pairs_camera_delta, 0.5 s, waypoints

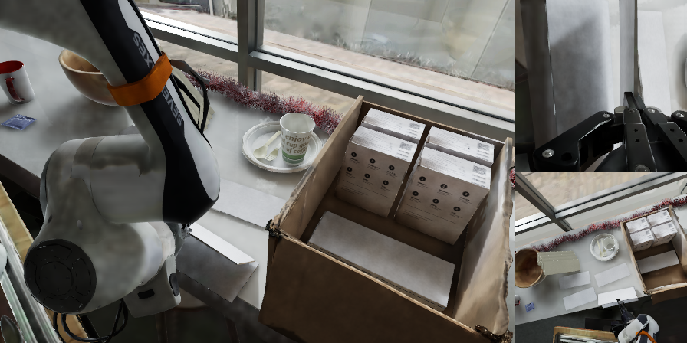R -135 111 643, 11 5 99, 45 -89 0, 2. Camera 603, 2 -74 -68

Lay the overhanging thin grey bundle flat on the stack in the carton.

position x=+47 y=-199 z=-78 rotation rx=-13.0 ry=-5.6 rz=+3.1 grip=-2
